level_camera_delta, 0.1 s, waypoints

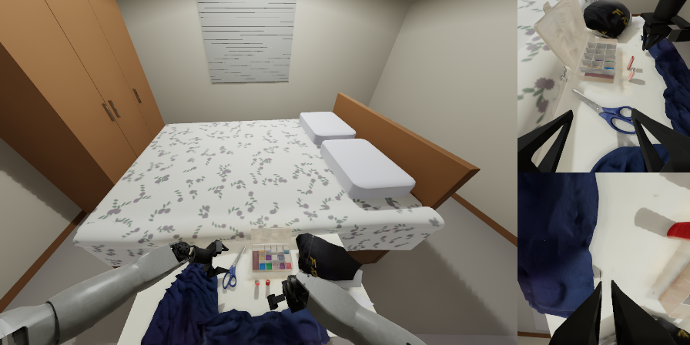R 132 851 181, -1 100 1, -28 -1 96, 14. L -151 776 311, 78 62 11, 14 0 -99, 89. Base. Camera 879, 0 64 77, 100 0 0

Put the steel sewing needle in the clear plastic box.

R499504498500499500500 L500501500500500501501 B500500500
